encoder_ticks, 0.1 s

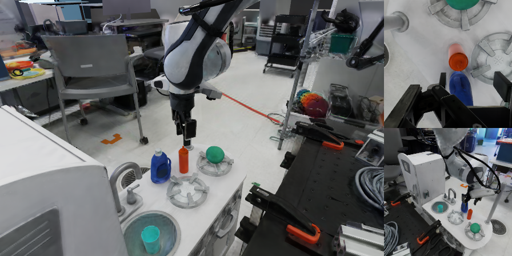R joints -10 66 5 -82 -9 148 -61, 681 -61 151, 0 0 -100, -87 49 0, 65. Camera 274 401 558, 54 -67 -52, -78 -63 0
1939,2802,2100,1119,1945,3727,1360,65

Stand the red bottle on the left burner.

1932,2815,2100,1141,1943,3722,1347,66
